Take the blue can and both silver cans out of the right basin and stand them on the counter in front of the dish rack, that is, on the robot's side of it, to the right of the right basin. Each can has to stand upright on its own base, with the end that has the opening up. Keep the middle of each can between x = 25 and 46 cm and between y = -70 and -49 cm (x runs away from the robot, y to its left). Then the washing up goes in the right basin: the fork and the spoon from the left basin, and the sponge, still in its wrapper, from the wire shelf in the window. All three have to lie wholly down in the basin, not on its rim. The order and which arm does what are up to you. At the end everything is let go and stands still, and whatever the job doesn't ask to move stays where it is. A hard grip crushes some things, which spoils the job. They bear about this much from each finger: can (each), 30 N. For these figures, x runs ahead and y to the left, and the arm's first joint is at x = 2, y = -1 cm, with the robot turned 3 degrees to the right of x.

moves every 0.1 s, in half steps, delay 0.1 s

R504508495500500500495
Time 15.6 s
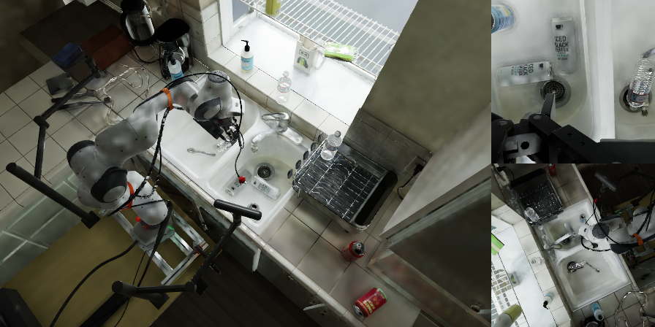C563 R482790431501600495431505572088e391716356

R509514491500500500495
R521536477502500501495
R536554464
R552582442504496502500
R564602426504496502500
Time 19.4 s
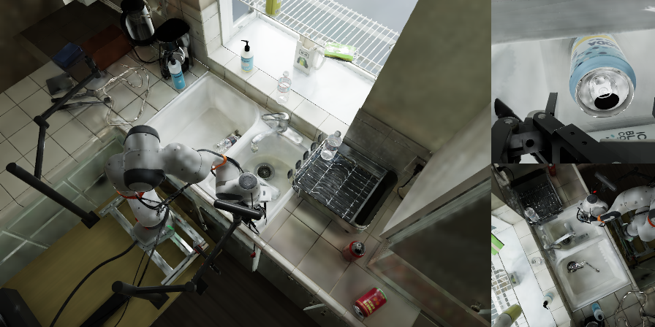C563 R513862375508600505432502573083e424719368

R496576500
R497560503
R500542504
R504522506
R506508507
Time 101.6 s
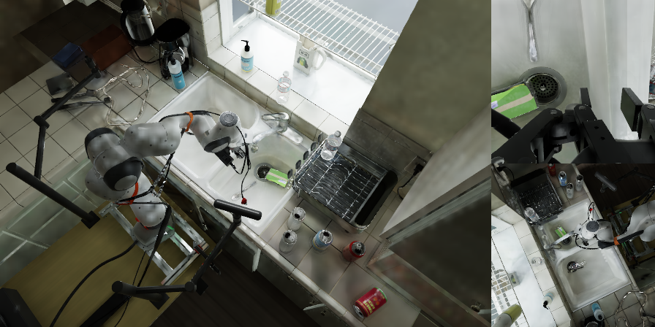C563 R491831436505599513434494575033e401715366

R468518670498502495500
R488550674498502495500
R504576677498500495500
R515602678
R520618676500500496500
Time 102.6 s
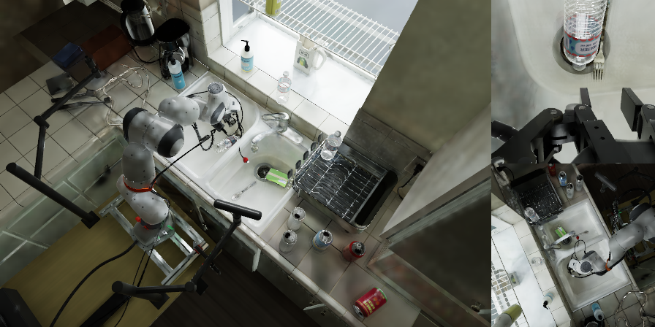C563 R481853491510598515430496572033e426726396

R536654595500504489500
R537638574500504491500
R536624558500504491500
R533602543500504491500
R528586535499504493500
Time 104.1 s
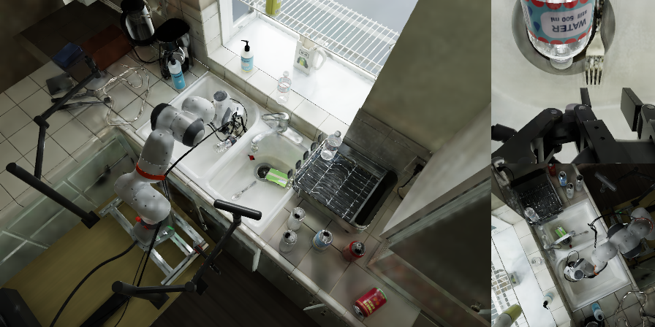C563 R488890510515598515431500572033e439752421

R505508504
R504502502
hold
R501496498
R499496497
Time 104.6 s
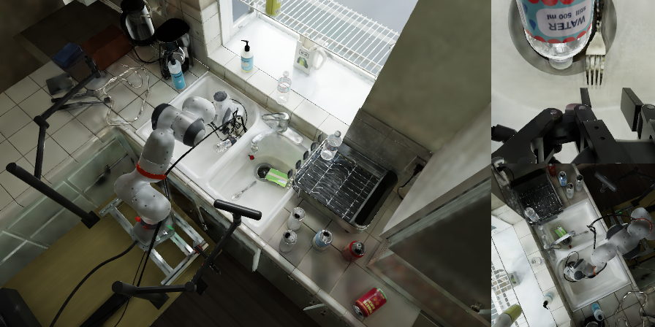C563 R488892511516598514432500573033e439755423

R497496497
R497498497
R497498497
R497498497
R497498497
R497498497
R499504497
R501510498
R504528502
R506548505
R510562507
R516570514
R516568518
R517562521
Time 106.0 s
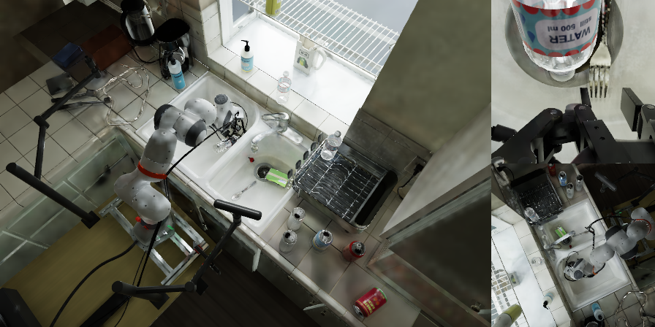C563 R488898510515598514432500573033e441758424

R515550520
R515542520
R512530516
R511522516
R510516513
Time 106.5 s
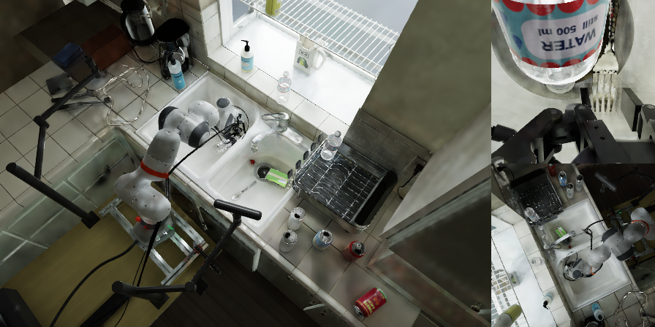C563 R490906512515598514432500573033e442765427

R508512510
R507510510
R505510509
R505510509
R506510507
R506510507
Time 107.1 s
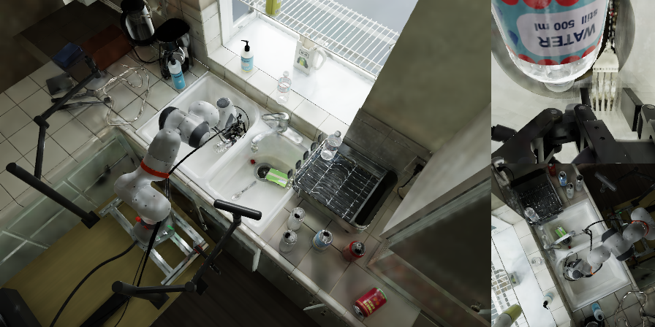C563 R490906512515598514432500573033e443766427

R504508506
R503504503
hold
hold
hold
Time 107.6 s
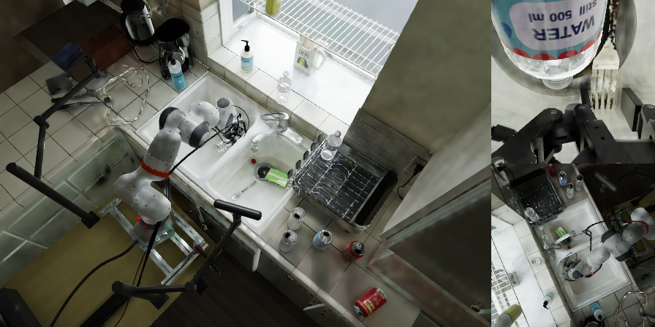C563 R491907513516598514432500573033e442767428

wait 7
R499502497500498500468
R499504497500498500468
R499504497500498500469
R496500494500498500480
R496500494500498500480
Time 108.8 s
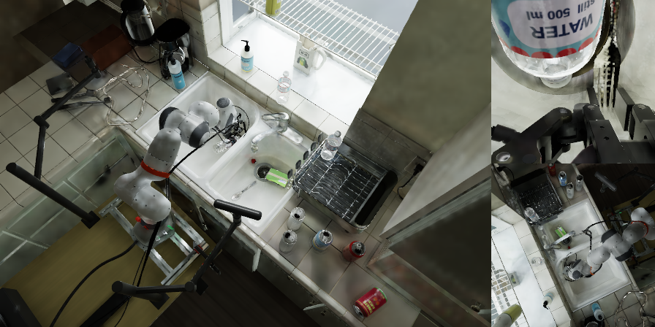C563 R491907514516598515432500573021e442767428

R496500494500498500480
R496500494
R496500494
R496500494
R496500494
R496500494
R496500494
R496500494
R496500494
R496500494
R496500494
R496500494
R493494497
R487488501
R475470506500500500490
R461452513502502501490
R443420514505506502490
R432388509507510503490
R432368491507514503490
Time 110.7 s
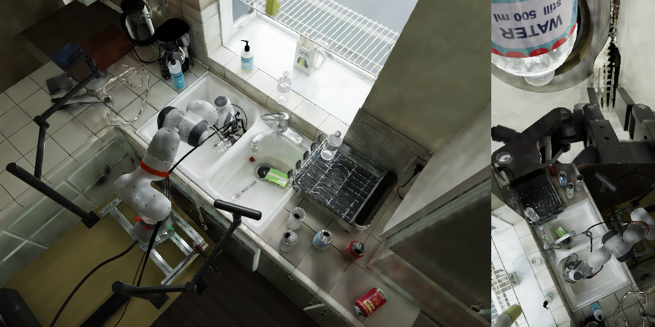C563 R488906516516597516432499573021e441767429

R433360472506514505490
R447380463504512506490
R458404457502510505490
R468436464501508507490
R475460473499506506490
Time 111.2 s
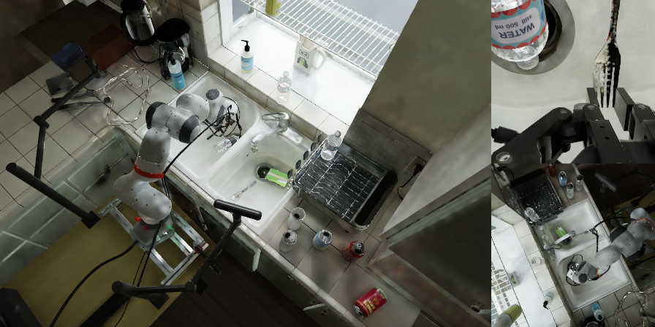C563 R480887516517596520436495577021e434752424

R478474481499506506490
R482478487500504504490
R483478490500504504490
R484476491500504504490
R485476493
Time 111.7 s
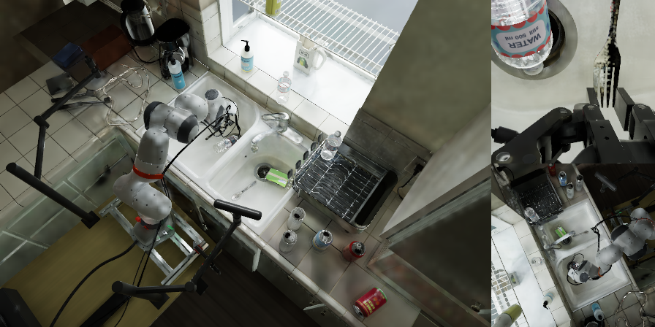C563 R479886514517597519437495577021e434749422

R488480492
R493486492
R496496494
R500502496
R503506499
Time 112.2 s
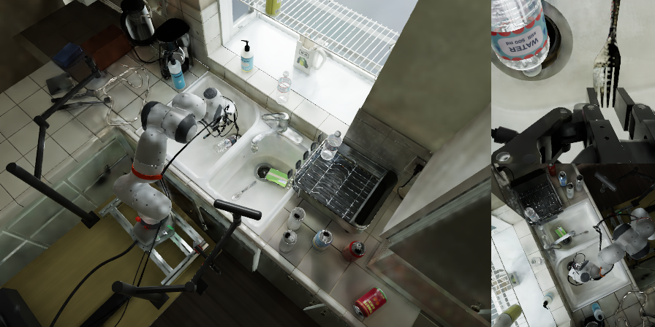C563 R477882513516597520438494578021e432746420

R504506502
R503504503
R503504503
R502504505
R502504505
R502504505
R505504504
R502496501
R501490498
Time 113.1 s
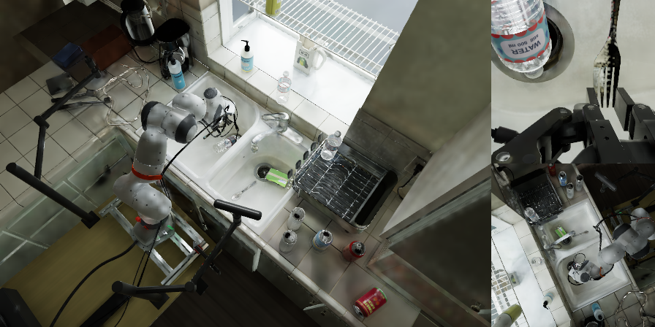C563 R477882513515597519438494578021e432746420

R497468488502502501490
R493448477
R492418455500506500490
R489394432497506501490
R490370401496506500490
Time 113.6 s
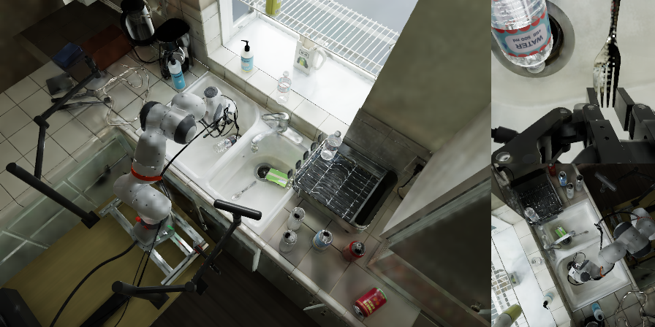C563 R477879512515597520439493579021e432744418

R492354380494506499490
R499350359492506499490
R505352347492508499490
R512362341492508499490
R518370337492508499490
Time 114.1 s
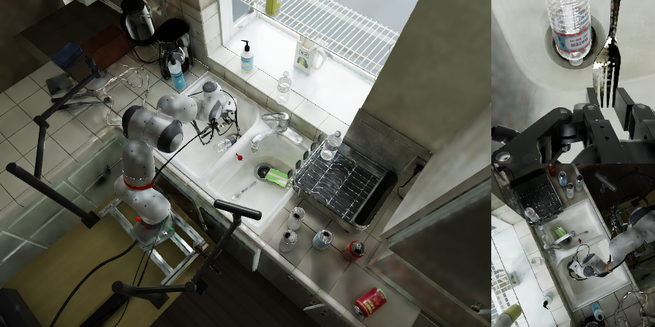C563 R480856496516598515442497582021e424727400

R523384335494510499490
R531394334496512498490
R539408329499516497490
R543418326500520496490
R545432325502524495490
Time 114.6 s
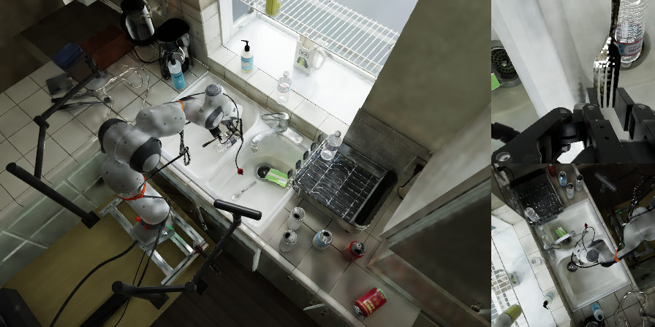C563 R488833464517598508448501586021e410717377

R545440325504526491490
R546456323507532485490
R547468322508536482490
R548490329508536477490
R553508342511538474490
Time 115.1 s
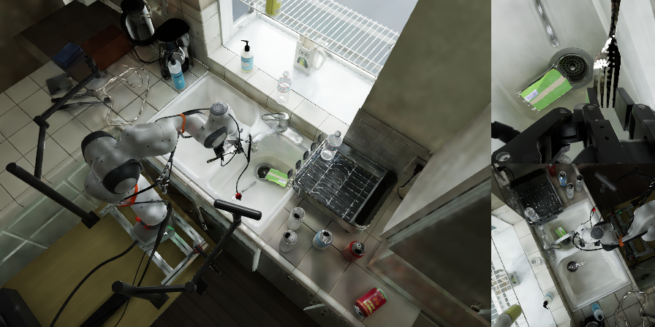C563 R499825432522597506465502594021e399715362

R559538364510536478490
R563562384508532482490
R575590406503524488490
R588616426500518496490
R598642447495510502490
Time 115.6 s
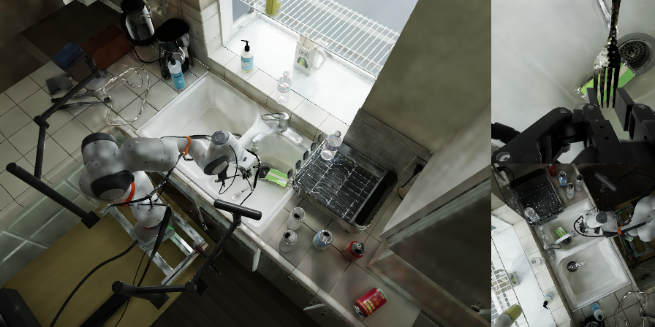C563 R510834406532595504482502598021e399716361

R607660462492506507490
R609668477490500508490
R609672486490496508490
R597662493490496507490
R585652496494496504490
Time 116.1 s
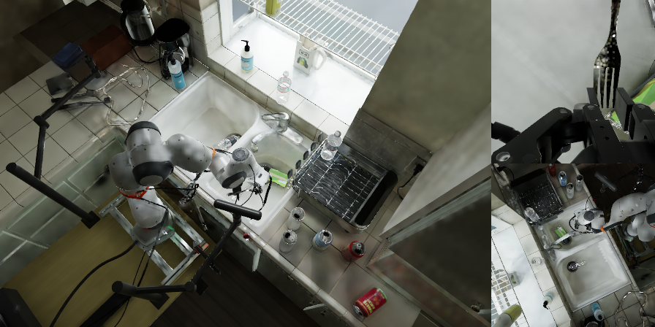C563 R523862398525597498485506599021e428721374

R569630502
R557610506498498499490
R543586506
R536568507
R529546509
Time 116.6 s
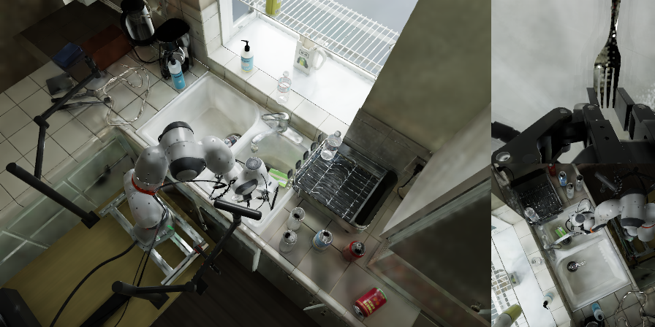C563 R531885398521598495483508598021e450735383

R523532508
R519516506
R515506505
R514500504
R513498506
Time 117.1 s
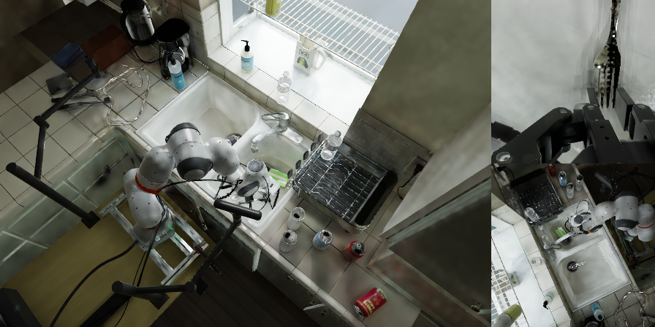C563 R533891398521598495482509598021e454739385

R511498505
R511498505
R508500501
R506500501
R503502499
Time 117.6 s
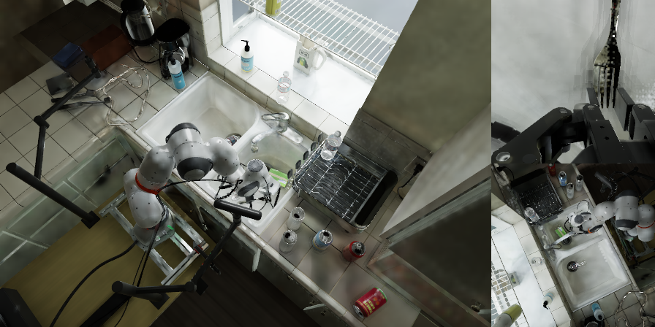C563 R534890399523597496482508598021e454739385

hold
hold
hold
hold
hold
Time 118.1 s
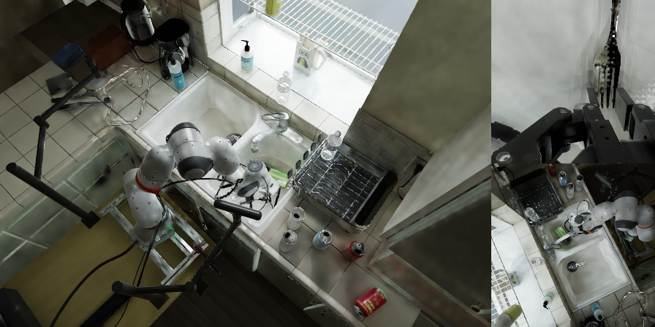C563 R535891399523597496482508598021e455740386

R500498500500500500522
R500496500500500500522
R497490501500500500522
R496484500499500502513
R489460500
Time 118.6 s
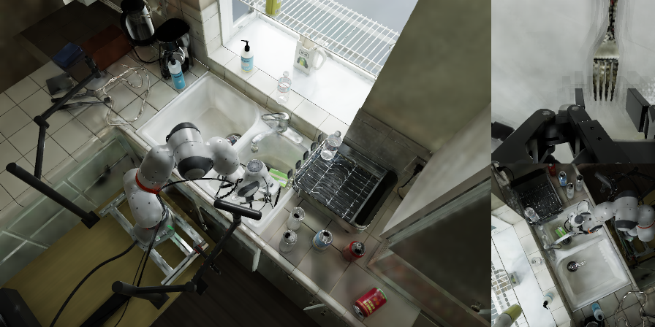C563 R535891399523597496483508598042e454739386

R483436499
R470400498
R454370495
R439348495
R429338492
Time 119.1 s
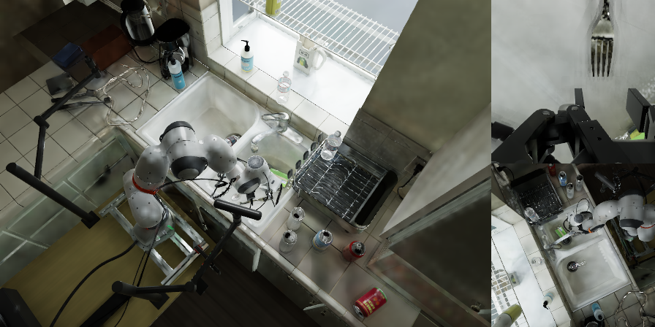C563 R536880400525597496484508598042e448734383

R427348491
R429362492500496504500
R436390491500494504500
R442414492500492504500
R452440494499492506500
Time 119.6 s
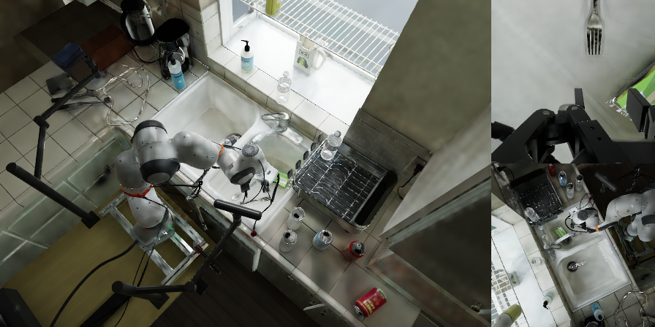C563 R531857400525597496486508599042e430721375

R459458493498494505500
R468474494498494505500
R471484496498494505500
R474488495498494505500
R474488495498494504500
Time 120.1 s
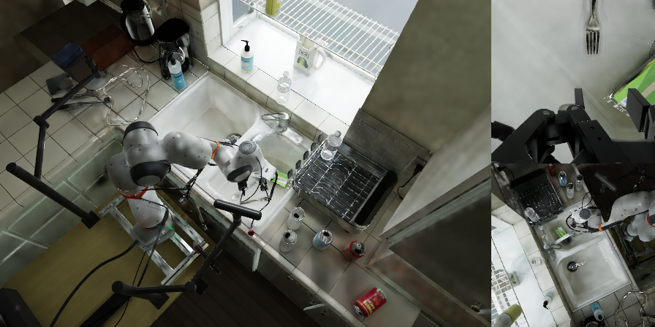C563 R528850399525597496486507599042e423719372

R476488496498494504500
R476488496498494504500
R478488495498494504500
R485488495
R492492494
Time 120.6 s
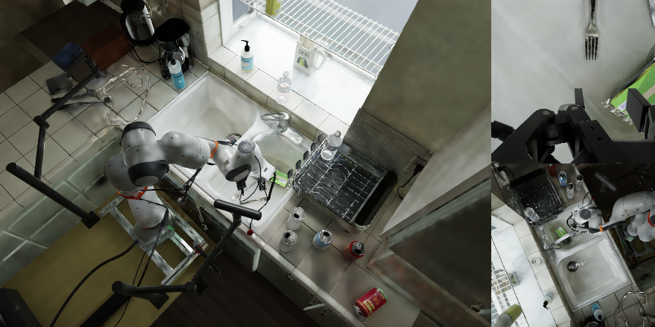C563 R525849399523597496483508598042e422718371

R498496495
R502502496
R503504499
R504504502
R504504502
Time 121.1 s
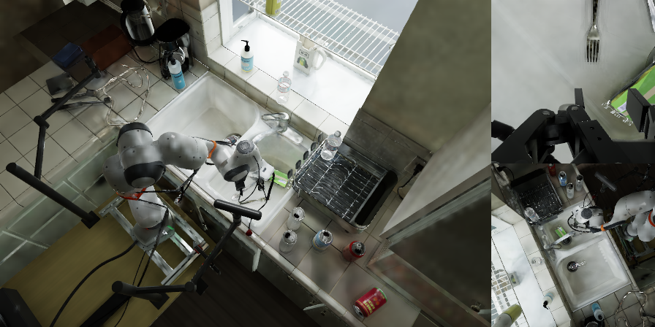C563 R524848399523597496482508598042e420718370

R504504502
R504504502
R504504502
R504504502
R504504502
R504504502
R504504502
R504504502
R505504502
R505502502
R505500502
R505500502
R505498502
R504500502
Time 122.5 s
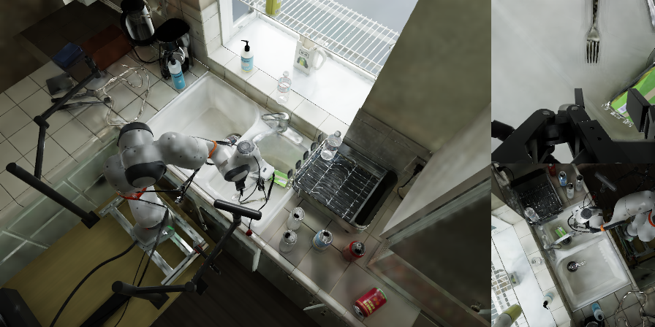C563 R524849399522597496482508598042e420718371

hold
hold
hold
hold
hold
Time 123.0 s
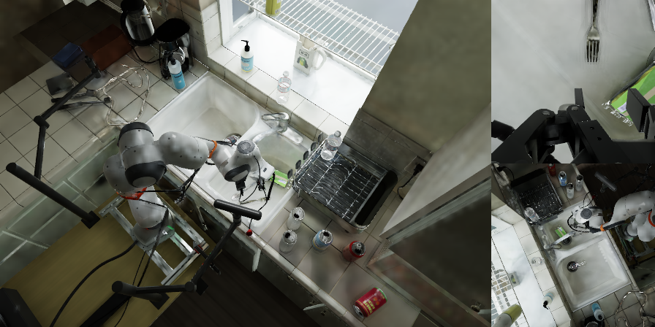C563 R524849399523597496482508598042e420718371

done
